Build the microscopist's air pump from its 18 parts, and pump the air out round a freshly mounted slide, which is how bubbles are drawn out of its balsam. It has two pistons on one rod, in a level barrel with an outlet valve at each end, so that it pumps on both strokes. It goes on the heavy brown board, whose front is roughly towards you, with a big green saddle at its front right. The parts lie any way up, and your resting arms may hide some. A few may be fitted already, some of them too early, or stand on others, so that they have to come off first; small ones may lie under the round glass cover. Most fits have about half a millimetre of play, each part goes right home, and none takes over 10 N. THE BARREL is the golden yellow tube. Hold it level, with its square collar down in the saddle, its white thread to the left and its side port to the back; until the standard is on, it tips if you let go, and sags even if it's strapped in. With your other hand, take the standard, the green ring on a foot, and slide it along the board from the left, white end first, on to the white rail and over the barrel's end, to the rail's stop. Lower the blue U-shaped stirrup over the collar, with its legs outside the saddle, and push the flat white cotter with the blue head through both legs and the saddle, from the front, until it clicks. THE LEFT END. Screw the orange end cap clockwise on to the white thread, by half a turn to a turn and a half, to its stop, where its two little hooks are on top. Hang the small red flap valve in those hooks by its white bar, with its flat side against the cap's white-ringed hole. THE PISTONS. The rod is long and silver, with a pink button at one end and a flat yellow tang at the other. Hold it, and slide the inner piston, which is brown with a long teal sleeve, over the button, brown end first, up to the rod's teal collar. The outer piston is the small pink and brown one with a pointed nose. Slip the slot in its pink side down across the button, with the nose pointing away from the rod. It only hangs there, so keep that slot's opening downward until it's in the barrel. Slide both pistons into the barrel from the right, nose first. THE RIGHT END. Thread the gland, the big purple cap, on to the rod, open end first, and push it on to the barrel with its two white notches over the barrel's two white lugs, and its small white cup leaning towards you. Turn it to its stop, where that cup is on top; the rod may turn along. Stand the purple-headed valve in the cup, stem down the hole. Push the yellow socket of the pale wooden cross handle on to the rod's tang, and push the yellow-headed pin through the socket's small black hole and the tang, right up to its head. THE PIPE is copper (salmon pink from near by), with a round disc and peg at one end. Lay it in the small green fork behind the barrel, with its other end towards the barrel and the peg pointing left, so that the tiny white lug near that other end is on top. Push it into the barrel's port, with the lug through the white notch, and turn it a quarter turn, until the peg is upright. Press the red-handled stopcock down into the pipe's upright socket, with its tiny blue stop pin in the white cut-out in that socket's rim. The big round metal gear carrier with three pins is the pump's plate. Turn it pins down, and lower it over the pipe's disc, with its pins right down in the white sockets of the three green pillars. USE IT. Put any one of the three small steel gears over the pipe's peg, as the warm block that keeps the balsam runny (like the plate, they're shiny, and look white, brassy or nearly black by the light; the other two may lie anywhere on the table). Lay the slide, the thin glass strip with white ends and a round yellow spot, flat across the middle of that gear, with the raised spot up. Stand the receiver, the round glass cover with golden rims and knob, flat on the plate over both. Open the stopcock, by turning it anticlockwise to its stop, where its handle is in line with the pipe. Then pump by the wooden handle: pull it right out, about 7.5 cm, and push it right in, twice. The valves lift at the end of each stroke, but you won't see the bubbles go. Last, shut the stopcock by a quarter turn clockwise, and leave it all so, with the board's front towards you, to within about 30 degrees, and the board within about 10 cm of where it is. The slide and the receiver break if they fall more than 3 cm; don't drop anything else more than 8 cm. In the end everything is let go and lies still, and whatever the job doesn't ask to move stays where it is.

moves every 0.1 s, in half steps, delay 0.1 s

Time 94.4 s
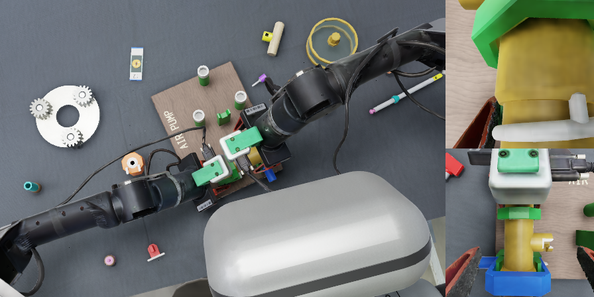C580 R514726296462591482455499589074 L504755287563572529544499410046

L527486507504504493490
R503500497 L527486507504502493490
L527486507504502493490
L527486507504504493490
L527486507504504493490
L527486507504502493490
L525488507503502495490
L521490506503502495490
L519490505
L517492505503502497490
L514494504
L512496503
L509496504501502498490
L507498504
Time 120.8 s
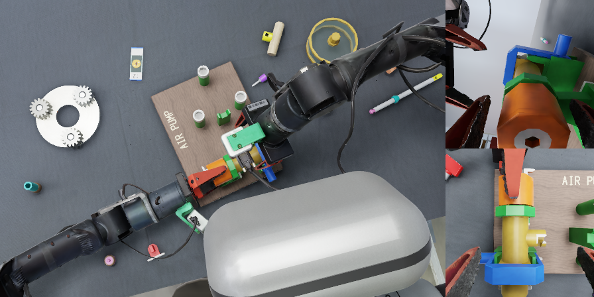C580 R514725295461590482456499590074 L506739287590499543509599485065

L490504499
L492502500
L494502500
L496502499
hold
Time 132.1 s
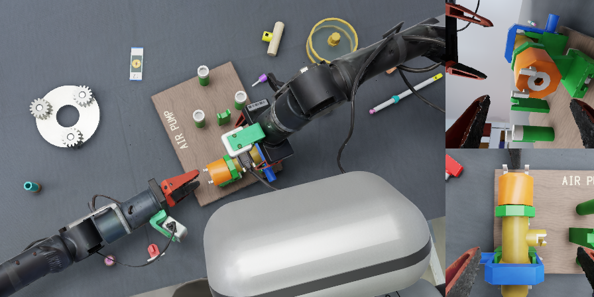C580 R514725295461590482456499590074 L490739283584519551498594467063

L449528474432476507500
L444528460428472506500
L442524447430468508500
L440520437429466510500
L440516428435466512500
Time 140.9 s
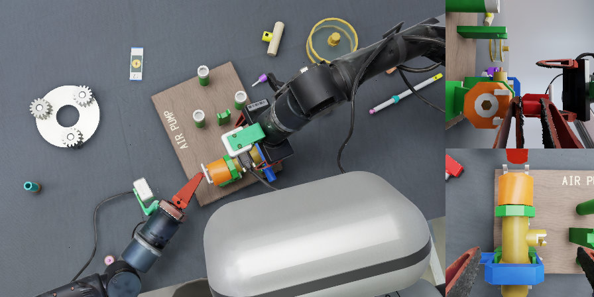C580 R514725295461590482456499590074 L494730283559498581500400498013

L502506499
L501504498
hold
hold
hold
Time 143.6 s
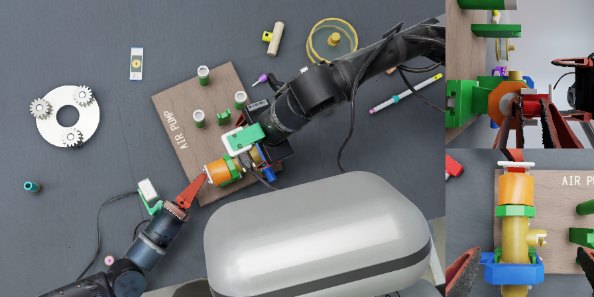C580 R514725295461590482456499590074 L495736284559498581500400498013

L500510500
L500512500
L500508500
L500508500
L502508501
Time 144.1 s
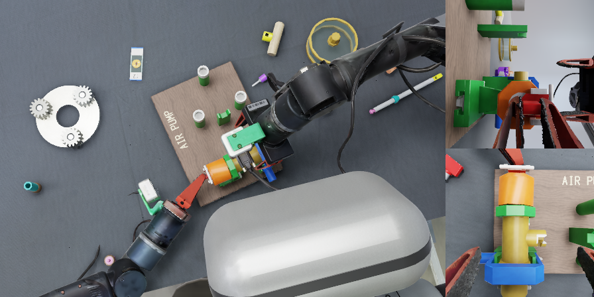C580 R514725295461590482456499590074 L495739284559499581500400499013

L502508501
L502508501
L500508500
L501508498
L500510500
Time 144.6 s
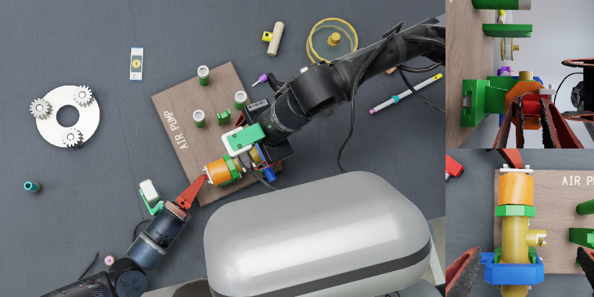C580 R514725295461590482456499590074 L495740284559499581500400499013

L500510500
L500508500
L500510500
L500512500
L500514500
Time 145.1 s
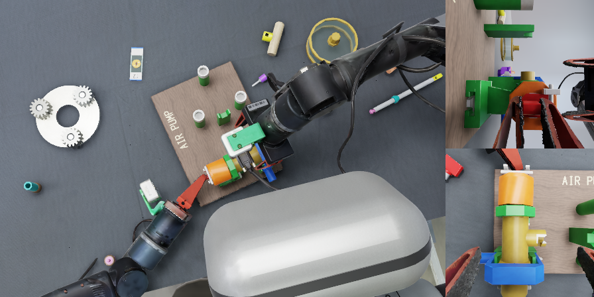C580 R514725295461590482456499590074 L496741284559498581500400497013

L498512499
L498512499
L500512500
L500512500
L498512499
L500500500500500500490
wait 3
L500502500500500500514
L500500500500500500514
L500500500500500500510
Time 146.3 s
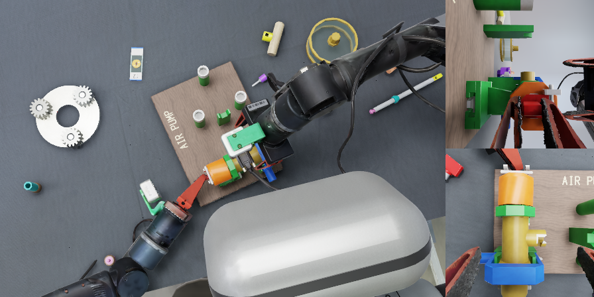C580 R514725295461590482456499590074 L495742284559497581500400497025

hold
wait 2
L494498490
L488498482
L483498477
L481500478
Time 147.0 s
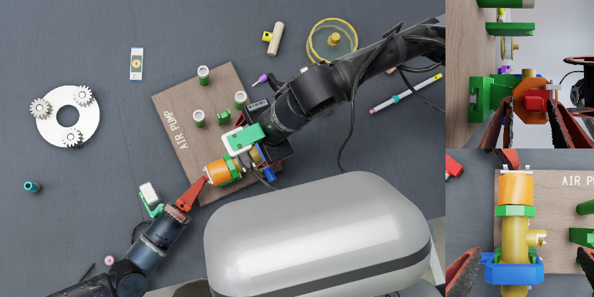C580 R514725295461590482456499590074 L495742281559497580499400497026

L482500481
L486498484
L487496486
L484470483
L480446480
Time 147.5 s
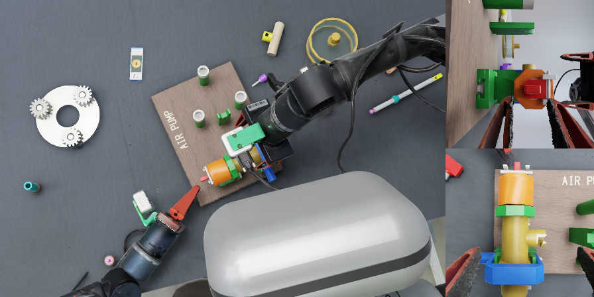C580 R514725295461590482456499590074 L492740277559497580499400497026

L481462487
L485488496
L494498500
L498496501
L498496501
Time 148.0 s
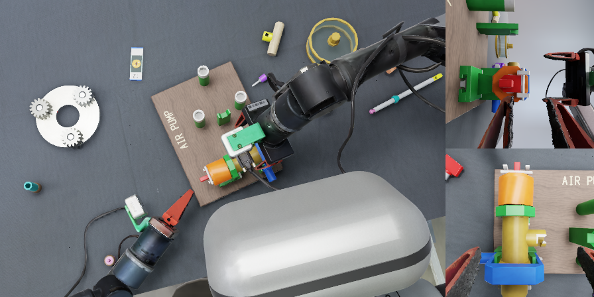C580 R514725295461590482456499590074 L490735276559497581499400497026

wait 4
R501502502
R511506513499500496500
R526512528498500491500
R538518543499500489500
R554522556497500489500
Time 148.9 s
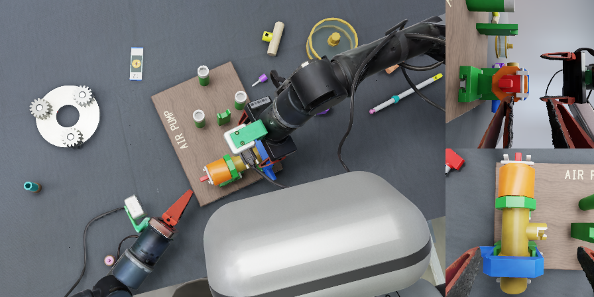C580 R518727299465592480454502589074 L490735276559497581499400497026

R567524561493500486500
R580524565491502485500
R586522564489500487500
R595520564487500488500
R600516561484502492500
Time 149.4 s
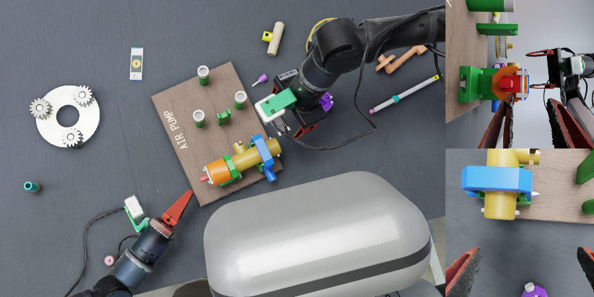C580 R537732313476593471450514586074 L490735276559497581499400497026

R605510557483502495500
R606504553482502499500
R606500547480504505500
R603496542481504509500
R600492537485506510500
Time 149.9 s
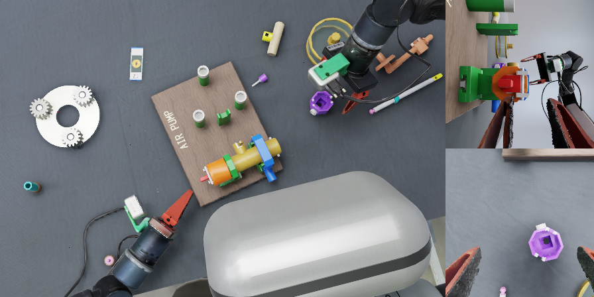C580 R561732325475586456446526580074 L490735276559497581499400497026

R591488532486508513500
R582486526488506515500
R574486524492508516500
R563486519494508515500
R554488514494506513500
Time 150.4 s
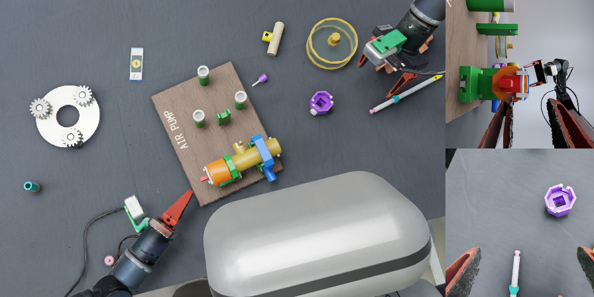C580 R579728331462577449445525580074 L490735276559497581499400497026

R541490511497504510500
R525494507499504504500
R512498503
R504500501
hold
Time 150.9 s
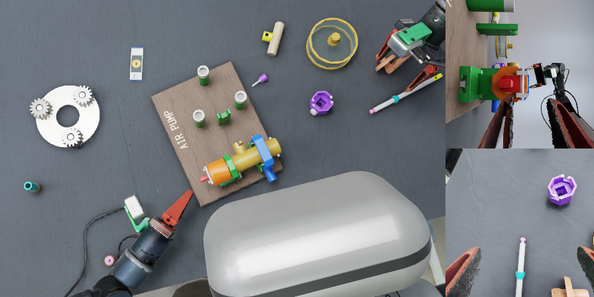C580 R584727332458575449446524580074 L490735276559497581499400497026

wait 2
R503502503499500502500
R513514507498502506500
R526528511499504510500
R542544515501506513500
R555554519500508515500
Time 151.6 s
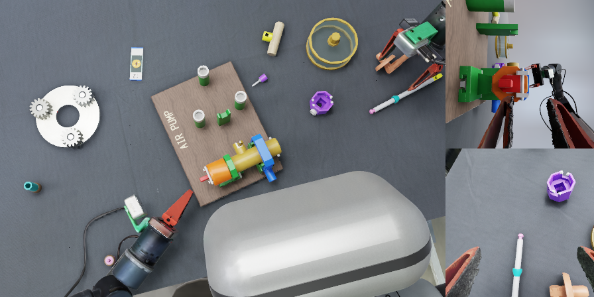C580 R588731334452572450444519580074 L490735276559497581499400497026

R565560519502512515500
R571564515505512512500
R576564512508512510500
R577558508510512509500
R571550504509512504500
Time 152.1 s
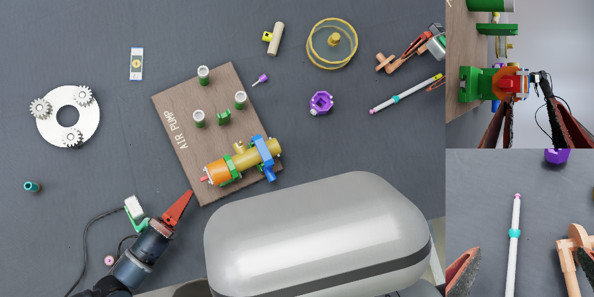C580 R605745339439568459448505585074 L490735276559497581499400497026

R558540501508508502500
R535526501504506501500
R513512499
hold
hold
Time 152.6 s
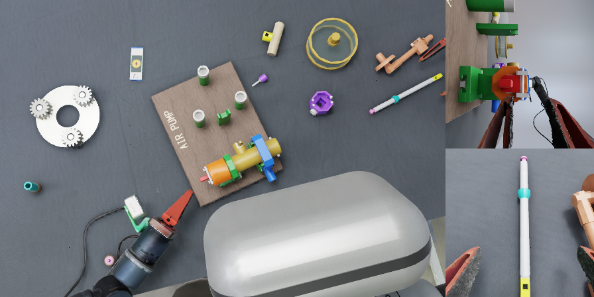C580 R613751339437568464452502588074 L490735276559497581499400497026

hold
hold
R493504496500500500460
R487508494500500500460
R486512490498498501470
R488512491496498501488
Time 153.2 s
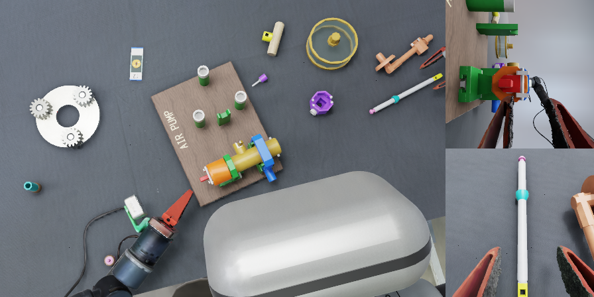C580 R612752339436568464452501588034 L490735276559497581499400497026

R486512490
R482514491
R486514492
R488512491
R487510493
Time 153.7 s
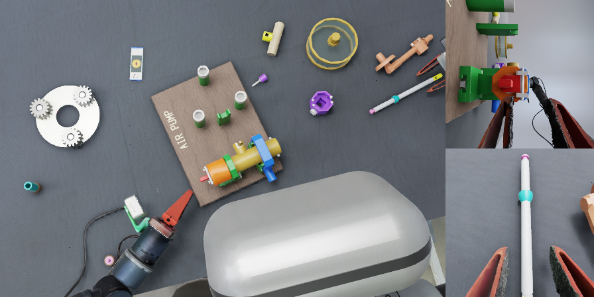C580 R610755337436568463452502588031 L490735276559497581499400497026

R487508493
R487508493
R489508493
R491508494
R493508496
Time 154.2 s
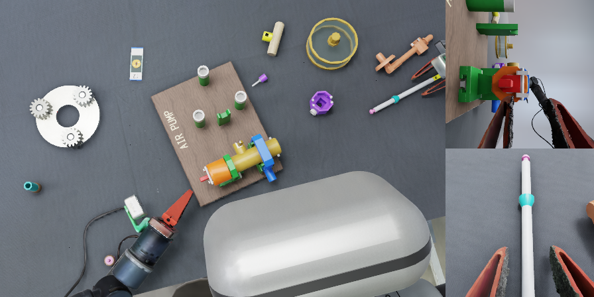C580 R608757336436568463452502588031 L490735276559497581499400497026

R493506496
R493506496
R491506496
R491506496
R491504496
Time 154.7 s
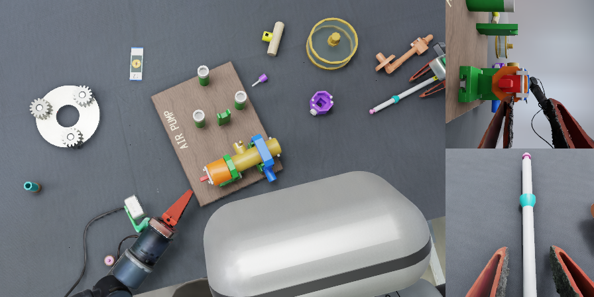C580 R607758335436568463452502588031 L490735276559497581499400497026

R491504496
R493504496
R493506496
R493506496
R491504496
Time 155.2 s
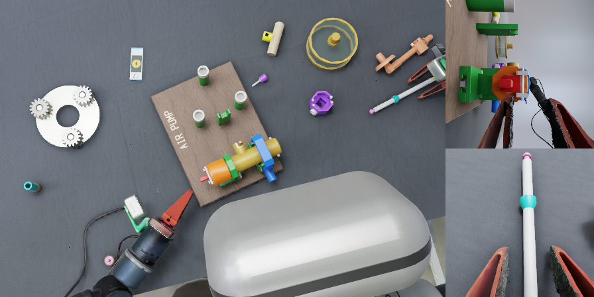C580 R607758335436567463452502588031 L490735276559497581499400497026

R491504496
R493504496498498499500
R493506496
R492504498
R494504498
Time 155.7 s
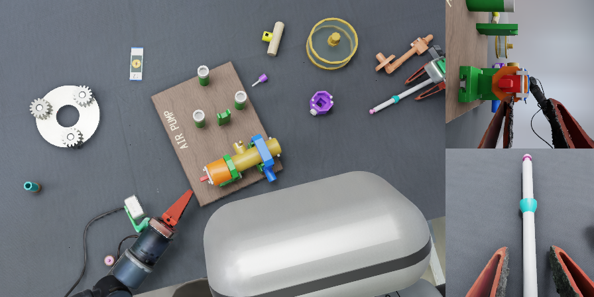C580 R605759334436567463452502587031 L490735276559497581499400497026

R496502499
R496502499
R496502499
R496502499
R496502499
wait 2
R500502500500500500470
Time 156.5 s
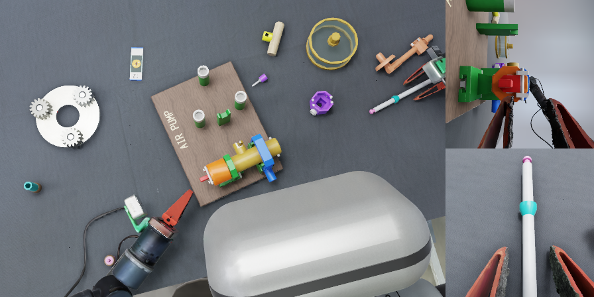C580 R605759334436567462451503587031 L490735276559497581499400497026

R500502500500500500470
R500502500500500500484
R500502500500500500492
R500502500500500500492
R500502500500500500492
R504460501
R506420502
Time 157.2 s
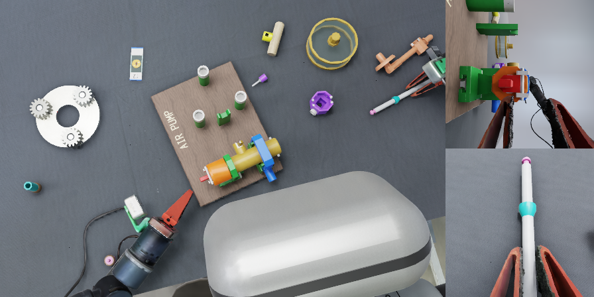C580 R604759333437567461451505587010 L490735276559497581499400497026

R509390506
R516384510
R513388506
R509390504
R509428504
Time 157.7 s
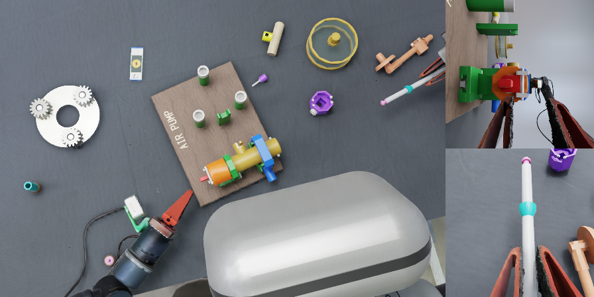C580 R605735334437567461451505587010 L490735276559497581499400497026

R507466504
R505488497
R503490495
R505492495
R505492497
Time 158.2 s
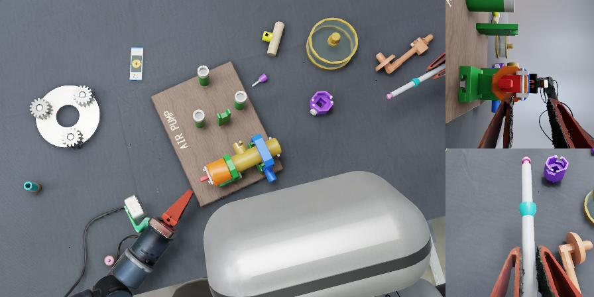C580 R605731334436567462451503587010 L490735276559497581499400497026

R505494497
R502496499
hold
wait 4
L501500498501502502500
L503496490502510507500
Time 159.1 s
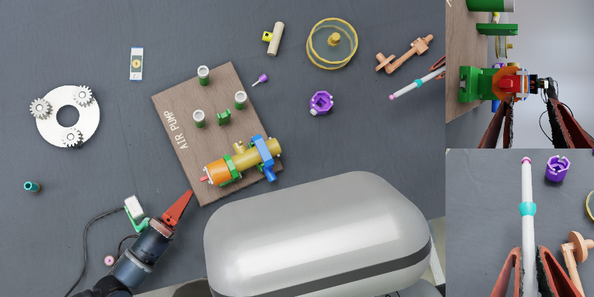C580 R606731334436567462451503587010 L490735275559497581499400497026

L502494478502520515500
L492496467502528523500
L480504459501532533500
L463518453498534545500
L444528452496530553500
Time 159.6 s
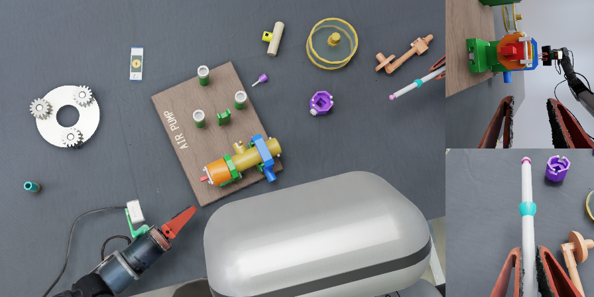C580 R606731334436567462451503587009 L490737265577513562520402495026

L418538458494524561500
L396544462493518566500
L373542473494510571500
L358534483494500569500
L351522494497492565500
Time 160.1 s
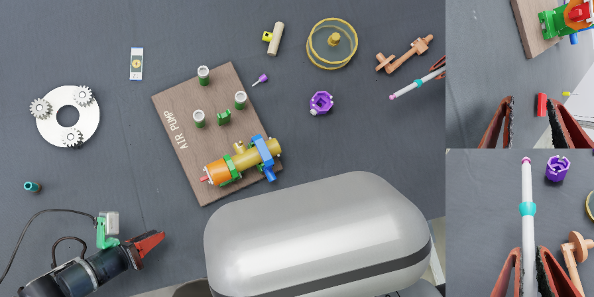C580 R606731334436567462451503587009 L466749255566559547568427496026

L355506501500490562500
L373494504501488550500
L399488506502488538500
L434490505502492523500
L472492505502496509500
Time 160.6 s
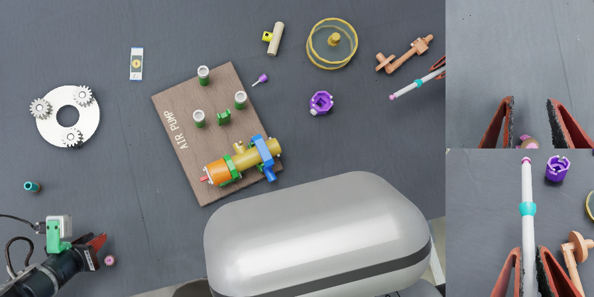C580 R606731334436567462451503587009 L440750254535579551591459502026

L491496504
L497498503
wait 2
L486502507502496507500
L451512522505490522500
L410516544508484539500
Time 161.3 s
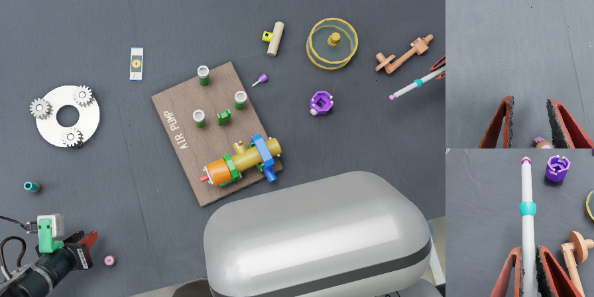C580 R606731334436567462451503587009 L434750256526581553594466505026

L381504568516476548500
L375482583527470548500
L393466577529472541500
L434470553521484524500
L476486527510494509500
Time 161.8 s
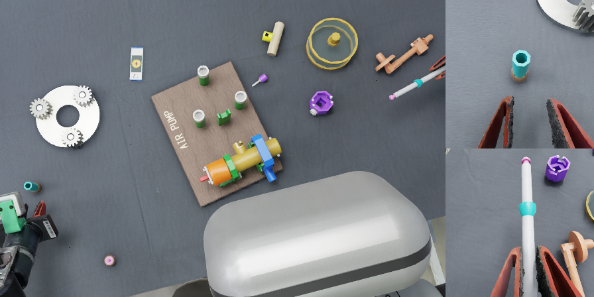C580 R606731334436567462451503587009 L407746271484572568597499524026

L493498511
L499502504
hold
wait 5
L498506506500498500510
L497512512500496500510
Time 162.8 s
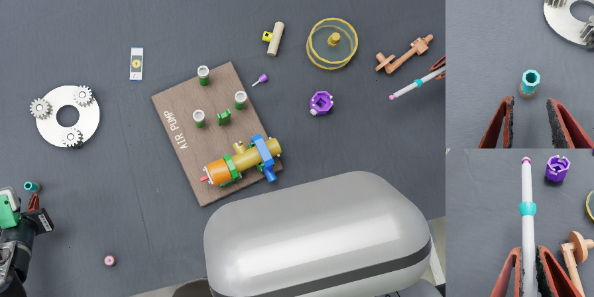C580 R606731334436567462451503587009 L406746273482570569597499525030

L498516514498496499505
L500514515
L500512515500498500500
L499512512
L501512511500498500500
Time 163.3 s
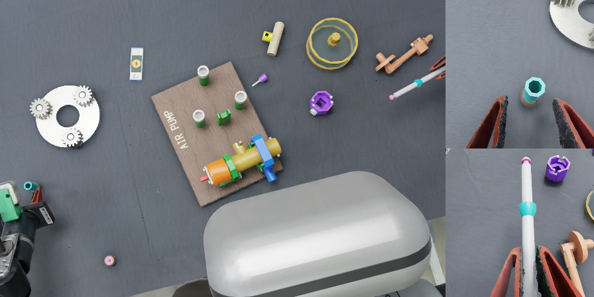C580 R606731334436567462451503587009 L405749276480571568596500528035

L500510508
L502508509
L500508508498498499500
L500506506
L500506506
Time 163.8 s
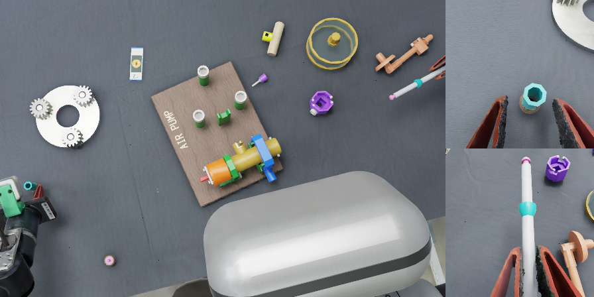C580 R606731334436567462451503587009 L405751278480571567595499530035

L498506506500498500500
L498506506
L500506506
L500506506
L500506506500498500500
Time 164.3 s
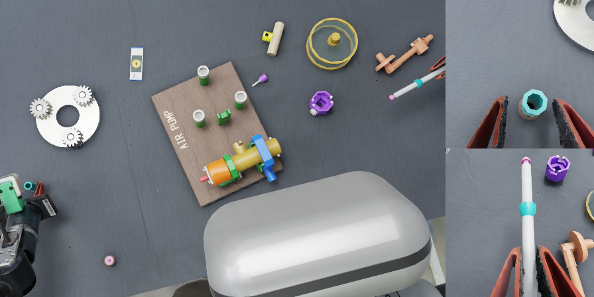C580 R606731334436567462451503587009 L405753279479571567595500530035

L498506506
L498506506
L498506506500498500500
L500506506
L501504504
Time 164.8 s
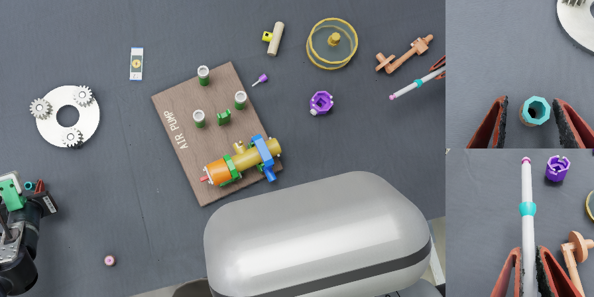C580 R606731334436567462451503587009 L404754280478571567595500532035

hold
hold
hold
hold
L500500500498498499465
L500500500498498499465
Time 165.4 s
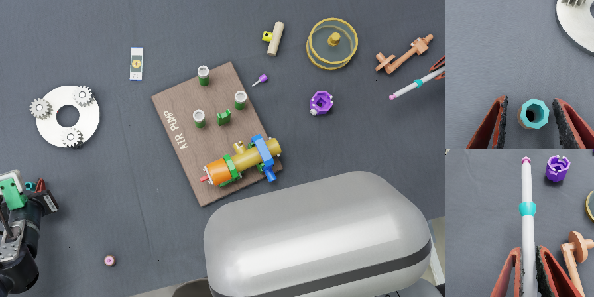C580 R606731334436567462451503587009 L404754280477571567595500532020

L502500501500500500480
L502500499500500500485
L502500499500500500485
L502502499500500500485
L501478498
L501454498500502500490
L496436501
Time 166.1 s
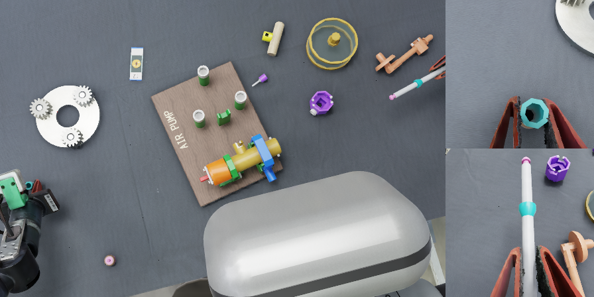C580 R606731334436567462451503587009 L406751281479572566595499531016

L487432501
L489454501
L491476502
L494492498
L498496499
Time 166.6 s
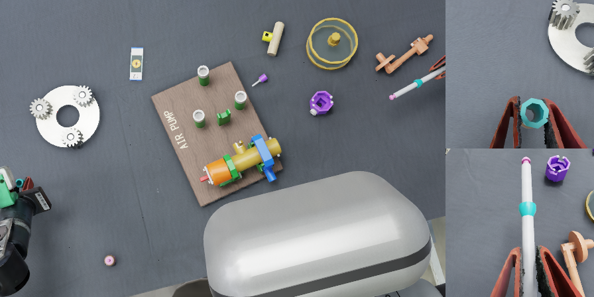C580 R606731334436567462451503587009 L404743281478571567595499532016

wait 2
R499504502503500497492
R501518504513502491492
R503534511524504486492
R505542514534504482492
R501542519540502484492
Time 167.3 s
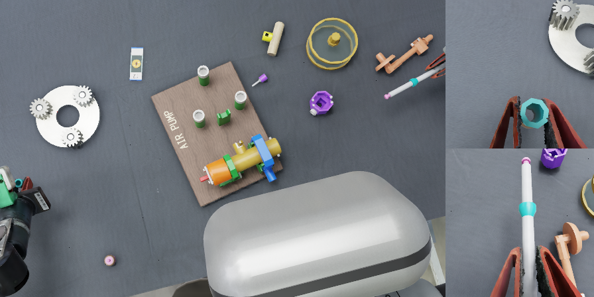C580 R606736337443578475453494588009 L404743281478571567595500532016

R492532521547500488492
R481516524552498493492
R470496519551496501492
R463480513548494506492
R460472504543492509492
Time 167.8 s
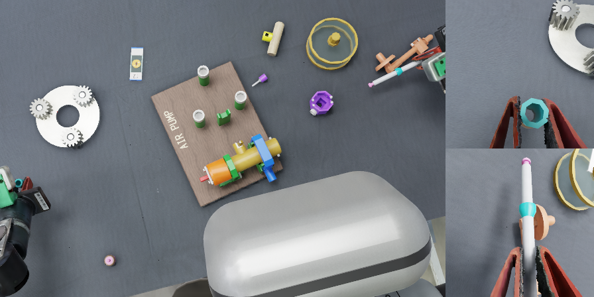C580 R599738344446583511450457576009 L404743281478571567595500532016

R463470499533494509492
R479480494519496507492
R493492496507498504492
hold
hold
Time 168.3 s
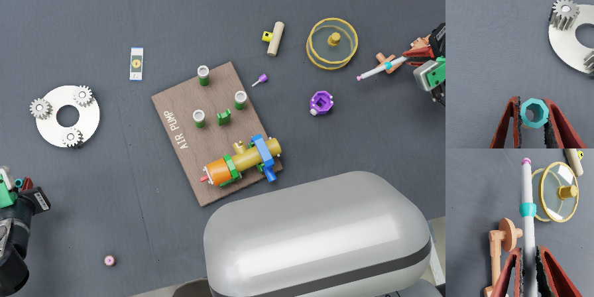C580 R594734344441578522451444567009 L404743281478571567595500532016

hold
hold
R498504499
R489506501506498502492
R477508500513494507492
R466512497518492511492
